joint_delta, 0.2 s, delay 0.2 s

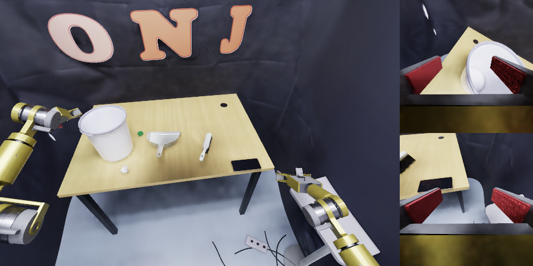R joints -100 91 -105 101 -21 -43 -157, 577 -424 142, 77 -2 -64, -3 -100 -1, 83. L joints -124 -77 100 -72 3 62 -47, 756 623 317, 69 23 -68, 52 -81 25, 83. Torso joints 402. Base. Camera 58 -1 922, 71 0 -70, 0 -100 0

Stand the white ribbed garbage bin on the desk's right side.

B517508486
